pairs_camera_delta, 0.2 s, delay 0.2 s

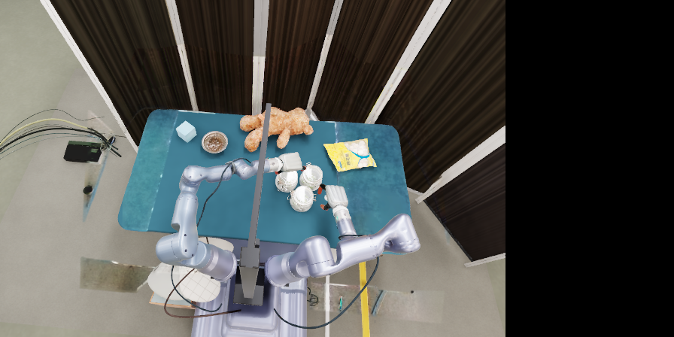R 303 134 1318, -57 27 77, -13 -96 25, 45, tips -44 89 122, -57 126 139, -55 70 80, -68 75 69, -80 72 53. L 168 14 1380, -1 45 89, 99 -12 7, 105, tips 15 62 138, 29 161 138, 27 75 86, 41 74 67, 63 71 73. Camera 1370, 1 -46 -89

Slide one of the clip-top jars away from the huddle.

R: position x=-1 y=-1 z=+0 rotation rx=-0.4 ry=+0.1 rz=+0.1 grip=-1 | L: position x=+0 y=+3 z=+1 rotation rx=-0.4 ry=-0.1 rz=+0.3
